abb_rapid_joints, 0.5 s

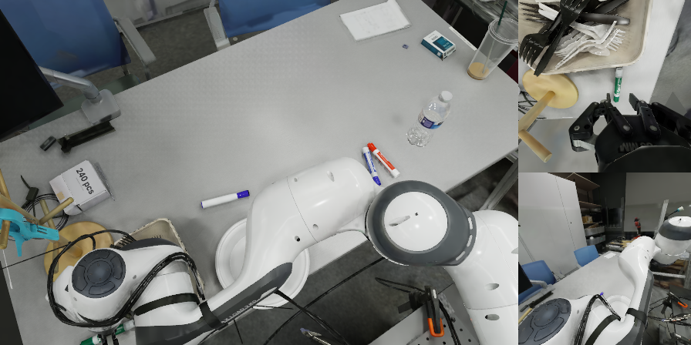R joints -13 78 69 -95 -79 129 -5, 521 505 73, 6 30 -95, -99 14 -2, 48. Camera 277 276 934, 40 -24 -89, -53 -85 0
MoveAbsJ [-13.2,78.0,69.5,-94.6,-78.7,129.3,-4.7], vmax, fine, tool0;
g_MoveTo 47.9;

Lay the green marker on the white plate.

MoveAbsJ [-12.7,79.3,68.8,-93.6,-78.2,129.5,-6.0], vmax, fine, tool0;
